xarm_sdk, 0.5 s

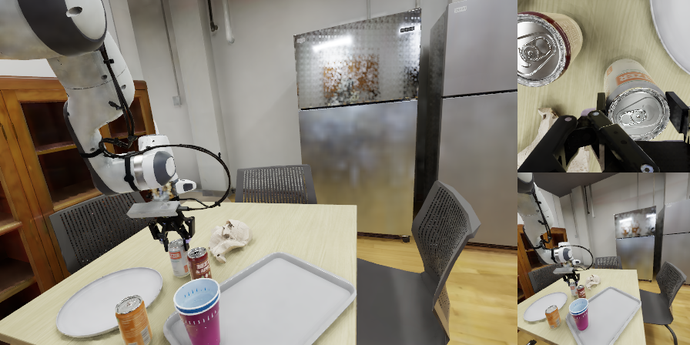R 583 152 93, 0 -1 -100, -20 98 -1, 58. Camera -20 -358 490, 91 33 -25, 31 -94 -11
arm.set_servo_cartesian([583.3, 151.5, 92.9, -179.5, 0.2, -168.5])
arm.set_gripper_position(572)

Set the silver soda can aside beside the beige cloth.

arm.set_servo_cartesian([584.4, 150.5, 93.4, -179.8, 0.2, -168.8])
arm.set_gripper_position(181)
